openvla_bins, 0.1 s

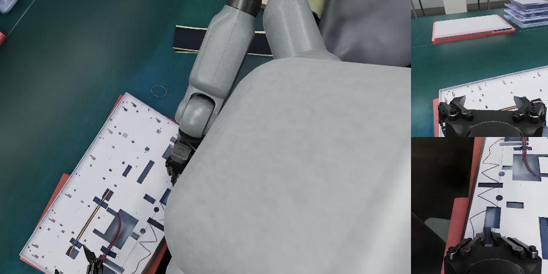R -87 148 969, -21 65 73, -93 -37 6, 14. L -345 311 817, -56 -52 65, 74 -66 11, 89. Camera 1059, 0 -15 -99

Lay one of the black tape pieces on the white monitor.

128 128 130 128 128 128 27 128 128 128 128 128 128 255
